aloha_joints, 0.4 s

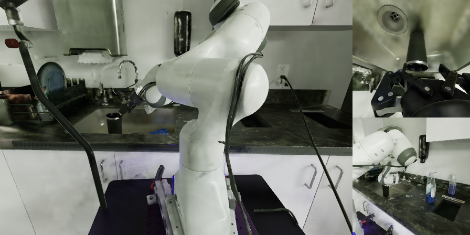R joints -45 57 57 -130 -69 179 -12, 524 316 31, 23 66 -71, -94 33 0, 87. Camera -390 86 359, 93 -6 -36, -6 -100 0
[-0.783, 1.001, 0.995, -2.262, -1.197, 3.121, -0.210, 1.00]

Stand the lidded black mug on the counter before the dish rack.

[-0.797, 1.044, 1.023, -2.225, -1.185, 3.081, -0.243, 1.00]
